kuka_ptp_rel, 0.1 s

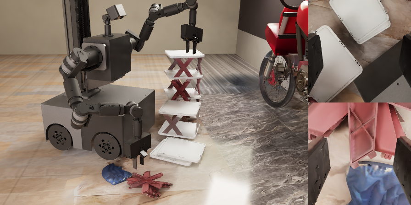R joints 136 -56 20 84 56 -79 -114, 371 -397 113, 0 1 -100, -33 -94 -1, 44. L joints -61 103 112 -48 135 105 34, 475 230 617, 8 -37 -93, -53 -80 27, 52. Camera 946 -1667 973, -34 88 -34, 93 36 0

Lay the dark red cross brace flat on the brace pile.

R: PTP_REL {A1 -0.28, A2 0.05, A3 -0.11, A4 -0.08, A5 -0.11, A6 0.27, A7 -0.01}
R: GRIP(43.6)
L: GRIP(51.4)
